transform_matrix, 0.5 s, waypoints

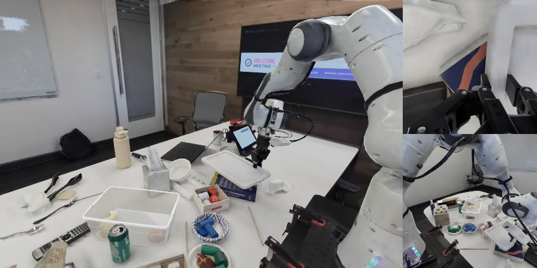R 480 -343 150, 6 16 -99, 19 97 17, 25. Camera 79 545 657, 63 -70 -35, -74 -68 3
matrix: -0.980 0.193 0.057 0.480 0.199 0.967 0.161 -0.343 -0.025 0.169 -0.985 0.150; gripper: 0.025

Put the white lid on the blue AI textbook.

matrix: -0.982 0.180 0.061 0.488 0.189 0.964 0.190 -0.358 -0.025 0.198 -0.980 0.067; gripper: 0.000
